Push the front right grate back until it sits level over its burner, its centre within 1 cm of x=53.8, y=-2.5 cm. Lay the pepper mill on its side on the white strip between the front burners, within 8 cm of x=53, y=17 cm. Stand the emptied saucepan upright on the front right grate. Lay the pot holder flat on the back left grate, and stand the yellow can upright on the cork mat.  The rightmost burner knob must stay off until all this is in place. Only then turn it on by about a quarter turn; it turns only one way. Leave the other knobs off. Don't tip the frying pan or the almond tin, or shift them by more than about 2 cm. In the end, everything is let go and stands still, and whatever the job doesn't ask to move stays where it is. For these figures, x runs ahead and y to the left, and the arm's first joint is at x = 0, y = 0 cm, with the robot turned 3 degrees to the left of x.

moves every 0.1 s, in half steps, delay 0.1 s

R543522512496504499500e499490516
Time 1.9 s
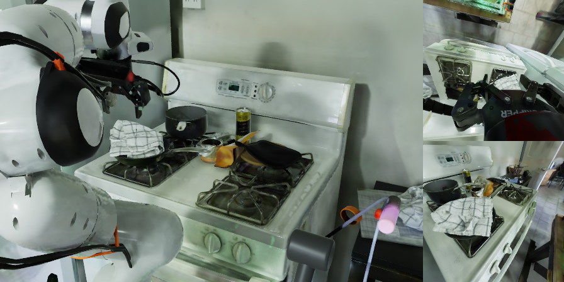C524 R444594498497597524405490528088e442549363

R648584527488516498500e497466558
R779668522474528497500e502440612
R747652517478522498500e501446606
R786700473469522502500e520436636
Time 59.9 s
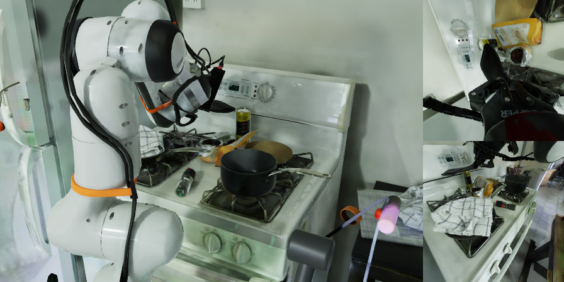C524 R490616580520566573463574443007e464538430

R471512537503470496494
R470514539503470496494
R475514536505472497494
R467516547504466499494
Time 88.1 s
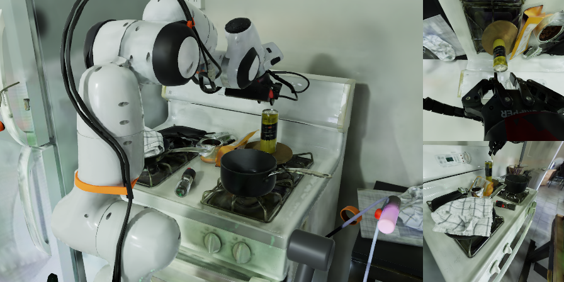C524 R545608569531577556413500549040e470540432

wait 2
R503502486e498496491
R506506446492502501500e490488468
R509514384483504503500e478478431
R507526314473506505500e464470386
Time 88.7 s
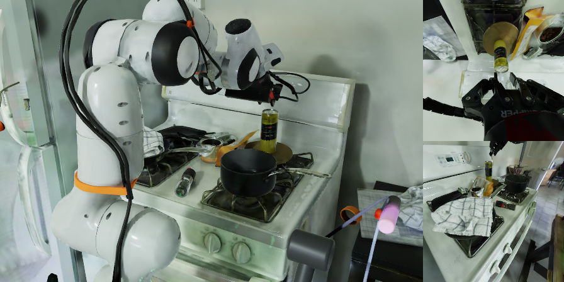C524 R546609566531578555413501549040e470539430

R495542247464508510500e449468344
R487532294472506509500e457476368
R459548269471504515500e447484346
R430572247468502521500e440498326
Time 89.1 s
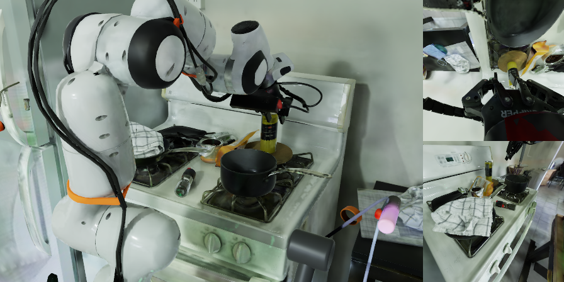C524 R549614537532586541416505553040e465535414

R436562303475498516500e452504363
R417576288474496520500e445518346
R394590281473492524500e441532335
R373608273473490528500e436548326
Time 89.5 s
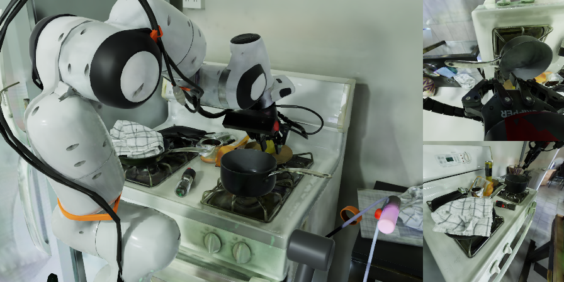C524 R541626505524593527417506555040e458536395

R400574337484490519500e450542363
R397566361489488518500e452550371
R408554390489488514500e459550391
R426542413492488513500e466542417
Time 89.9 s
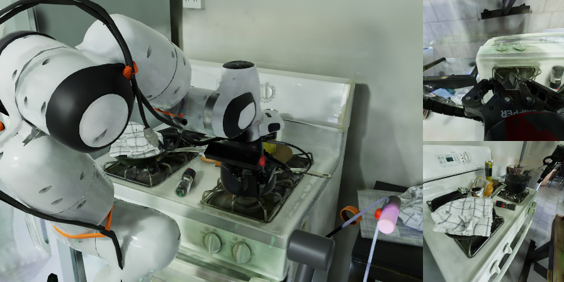C524 R526641479512598516415502553040e452541376

R455520447497490508500e476530443
R479500472499492504500
R497490485
R504488491
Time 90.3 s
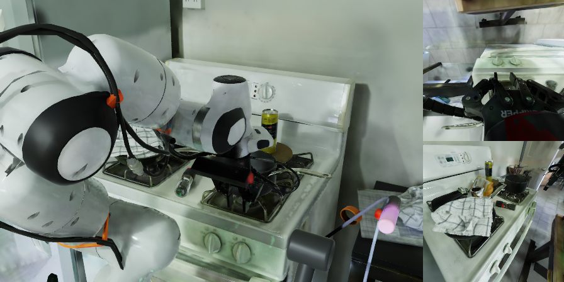C524 R518646472508599514414499551040e449545368

R507488493
R507488493
R507488493
R509488496
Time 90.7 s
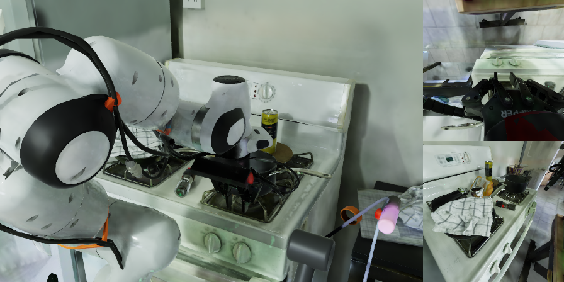C524 R517646471507599514413499549040e449545367

R509490498
R506494499
R504498501
hold
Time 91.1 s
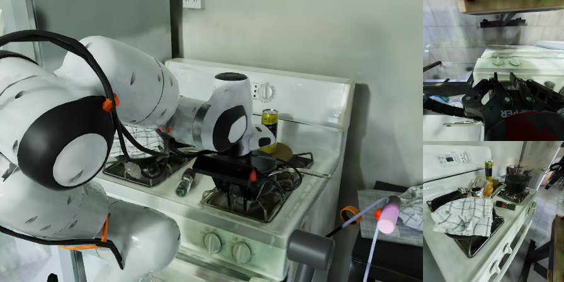C524 R518644471508599514412500548040e448546366

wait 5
R500532502
R501562504
R501558504
R501576504
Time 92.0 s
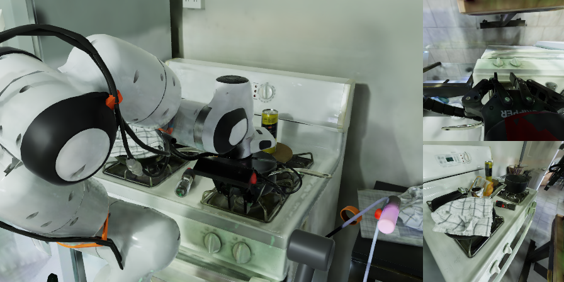C524 R518648471507599513413499549040e450544369

R503586505
R503588505
R504598503
R504598503
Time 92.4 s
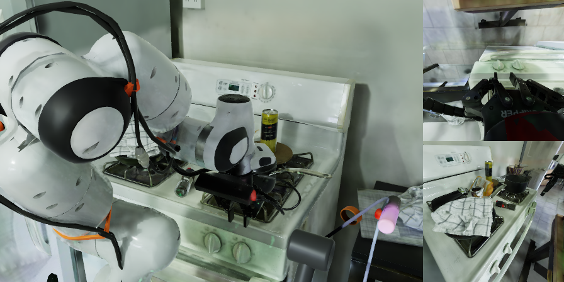C524 R518658471506599513413498549040e454541376

R504588503
R500580500
R498570502
R495554503
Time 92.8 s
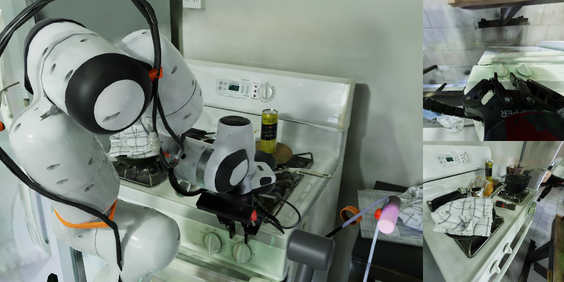C524 R519671471506599513413499550040e459537387

R493546505
R491538504
R489534504
R489524504
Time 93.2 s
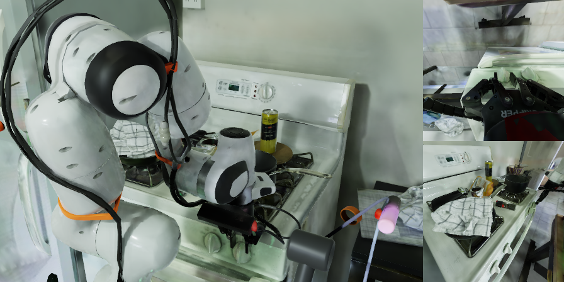C524 R520677470507599512413500550040e463536395

R489520504
R489518506
R487520506
R485522505
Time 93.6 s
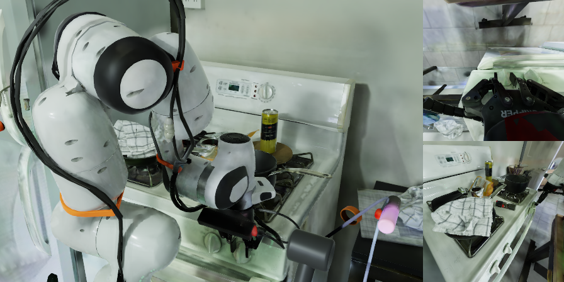C524 R520680470507599512413500550040e465535398

R485522505
R487516506
R487510506
R486504508
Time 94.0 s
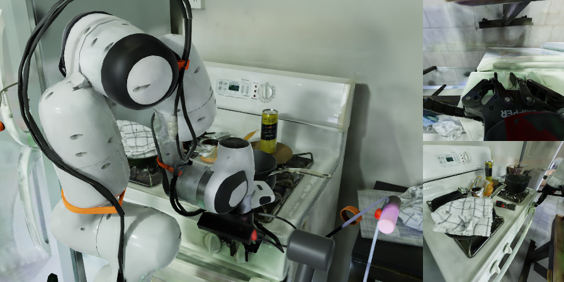C524 R520683470507599511413500549040e467535401

R486500508
R486500510506498499460
R486500510506498499460
R487500506504498499464
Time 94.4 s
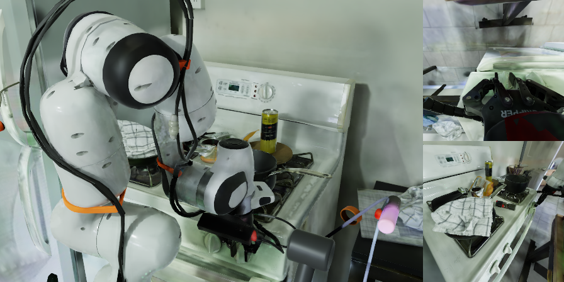C524 R520683470507599512413500549032e467535402

R493498503504500499473
R498498500502502498478e504502487
R498498500502502500478e504502487
R498498500502502500478
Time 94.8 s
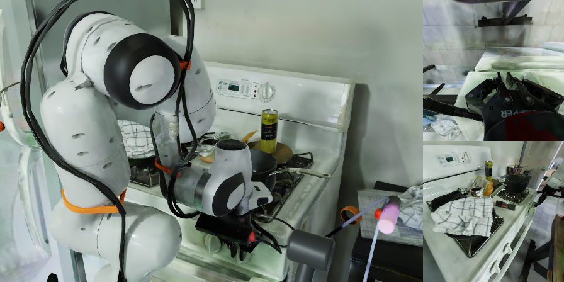C524 R519683470507599513412500548023e467535401

hold
hold
hold
hold
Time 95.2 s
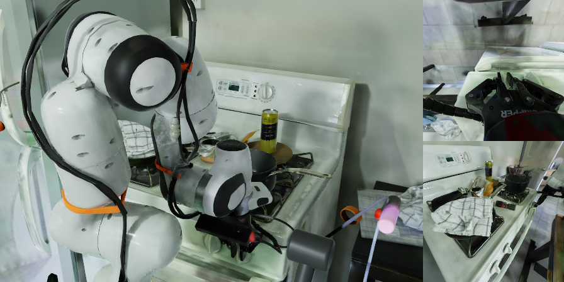C524 R519683470507599513412500548023e468535401

hold
hold
hold
hold
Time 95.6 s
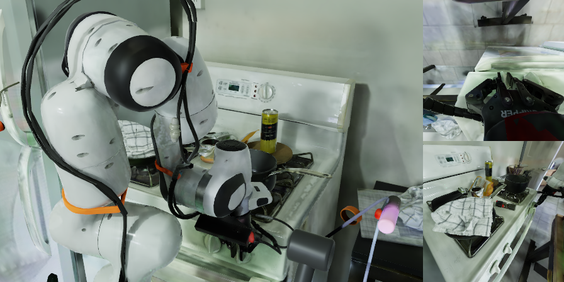C524 R519683470507599514413500549023e468535401

R500498502494496489490
R502498502486492475490
R505500505482490466490
R506502509479490462479
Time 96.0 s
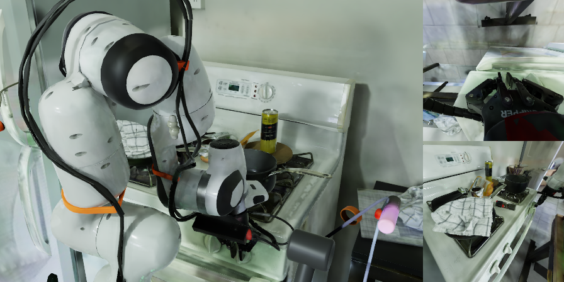C524 R518683470514599510412508547021e466535402

R508502510479490460481
R508502512479490460481
R508502512481488458481
R510504512482488456490
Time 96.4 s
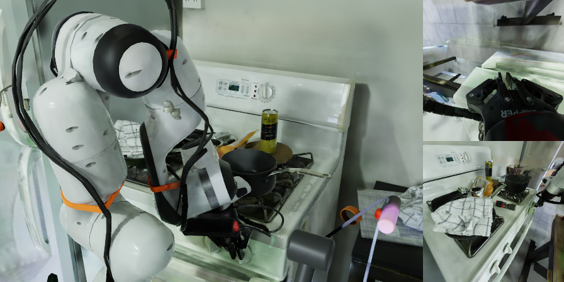C524 R519683470534594502414530540019e461535407

R510504512484486456490
R510504512484484456490
R512504512486484457490
R512504512484482456490
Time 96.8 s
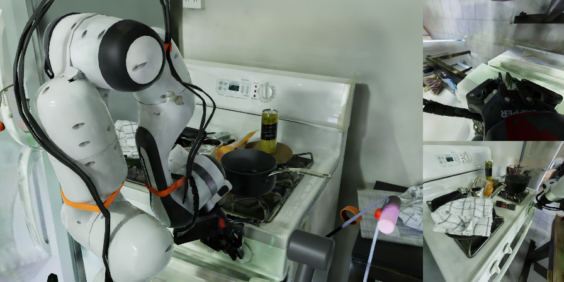C524 R519683469554584498420551531019e459535411

R512502512484482456490
R512502512484482456490
R512502512482480454490
R512502512482480454490
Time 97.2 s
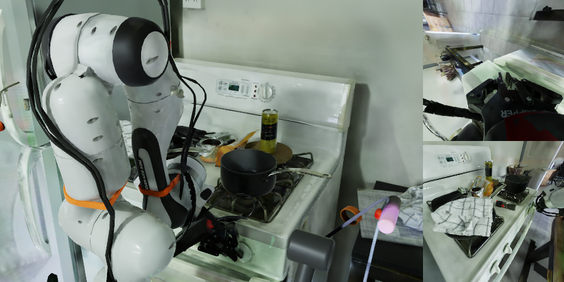C524 R519683469571571499431569521018e459535416

R514502513480480456490
R514502513480482456490
R514500513478484455490
R514500513476488455490
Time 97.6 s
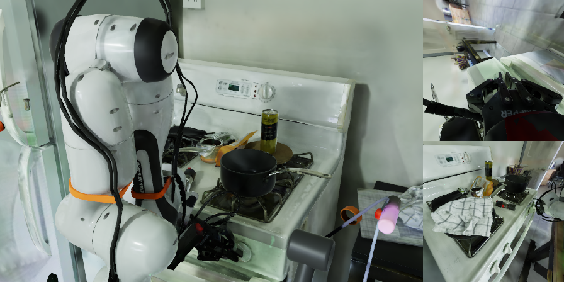C524 R519682469584554502446584508018e461537425

R514500513474490455490
R514500513474492455490
R512500512474494455490
R512500514474496455490
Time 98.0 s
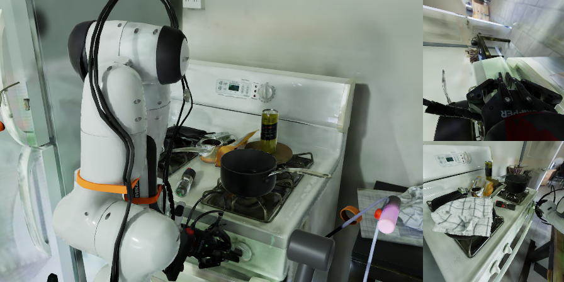C524 R519682469593536504464593495017e465542439

R512500514474496453490
R512500514472496452490
R512500514480500464490
R512500514486504475490
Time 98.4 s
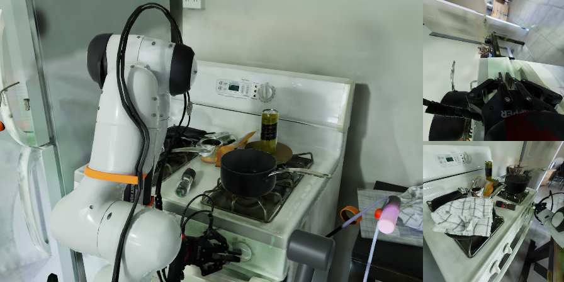C524 R519682469598517507484597483017e467550454

R512502512492506486490
R512502512495508493490
R512502512497508495490
R512502512497508495490
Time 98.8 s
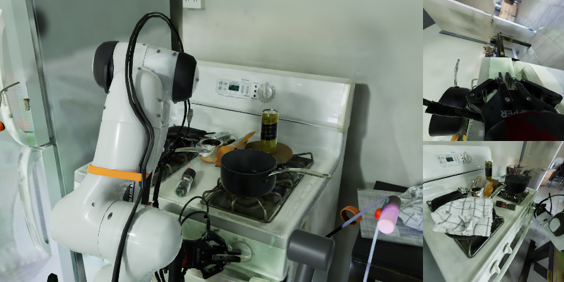C524 R519681469599511508491598480017e468555460

R512502512497508495490
R512502512497508495490
R509502508498508498526
R506500503502510502526
R506500503502510502526
R500504500499508504516
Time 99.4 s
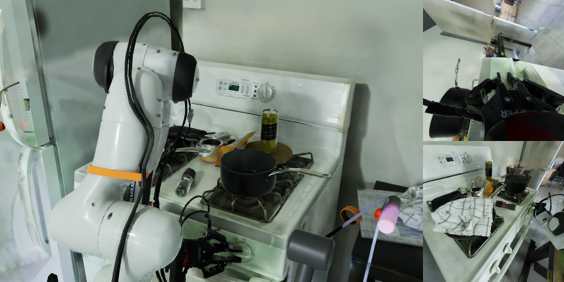C524 R521681470599510507491598481031e468555460

R472506489497506506507
R444506482495506505500
R425502476495506505500
R415498476495502505500
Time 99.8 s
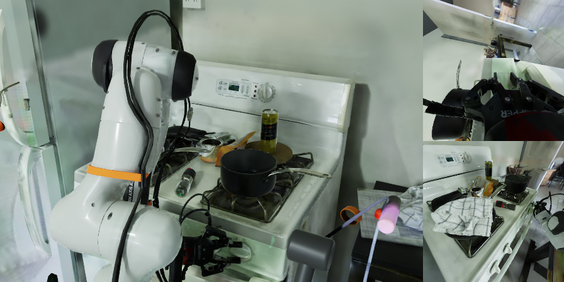C524 R519680470599510505491598483042e467554459

R421494477495502503500
R439494479493502503500
R455472480493502503500
R465452481494502501500
